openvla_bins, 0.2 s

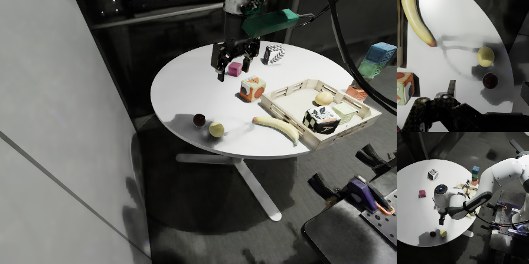R 100 -161 556, 1 70 72, -83 40 -38, 86. Camera 521, -7 -70 -71

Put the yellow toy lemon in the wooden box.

112 165 162 126 131 122 255
